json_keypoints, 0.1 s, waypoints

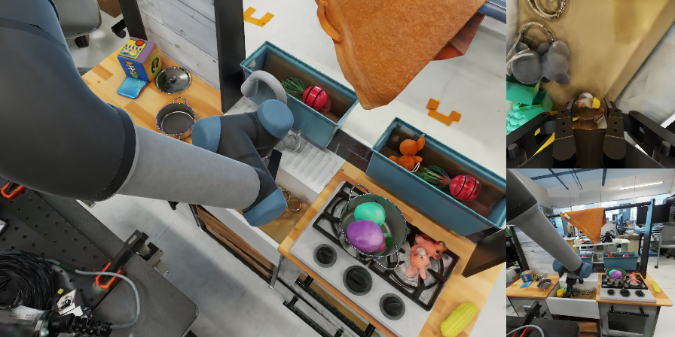R 608 -84 -61, -32 27 -91, -89 -42 19, 38. Camera 358 -390 772, 35 29 -89, 64 -77 0
{"arm": {"points": [646.8, -116.5, 47.8, 633.7, -71.8, -66.5, 582.3, -96.3, -55.5]}}

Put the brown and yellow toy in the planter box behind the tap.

{"arm": {"points": [646.5, -116.4, 54.0, 616.9, -79.7, -56.8, 599.2, -88.3, -53.1]}}
